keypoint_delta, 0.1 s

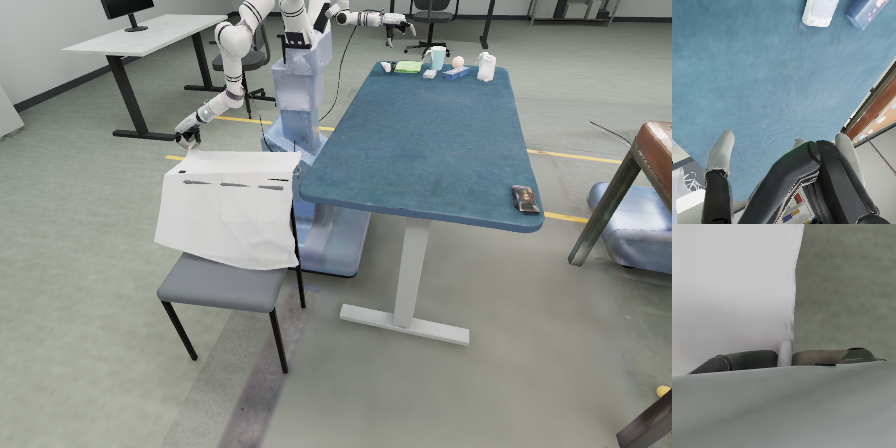R -590 665 1282, -7 91 -41, -99 0 16, 8, tips -13 99 110, -31 110 139, -28 70 86, -43 79 73, -62 80 69. L 304 424 1869, 27 74 -62, 88 -45 -15, 100, tips 26 66 139, 37 158 147, 33 78 77, 44 84 63, 57 82 49. Camera 601, -2 64 77, 100 2 0

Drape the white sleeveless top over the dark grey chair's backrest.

R495503504491501503507501500t500500500
